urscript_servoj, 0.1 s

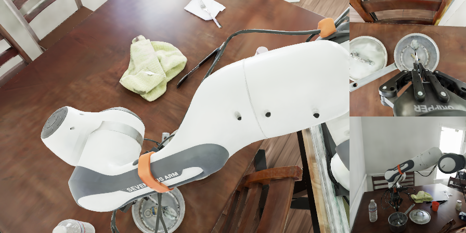R joints 8 49 -3 -72 16 99 29, 630 126 132, -41 19 -89, 47 88 -3, 12. Camera 539 233 825, 4 -46 -89, -100 -8 0
servoj([0.1384, 0.8524, -0.0468, -1.2646, 0.2756, 1.7206, 0.5098])
rq_move(222)

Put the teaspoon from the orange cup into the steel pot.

servoj([0.1349, 0.8877, -0.0390, -1.2658, 0.2854, 1.7838, 0.4819])
rq_move(254)
